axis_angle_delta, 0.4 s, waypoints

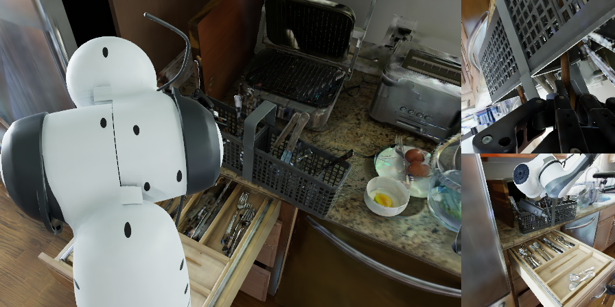R 610 93 187, 34 -80 -50, 92 16 36, 8. Camera -51 -112 866, 63 17 -75, 27 -96 0

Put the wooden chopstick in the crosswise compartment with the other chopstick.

position: -4.1 1.5 14.5; rotation: 0.80 0.59 -0.11 0.2; gripper: 0.0
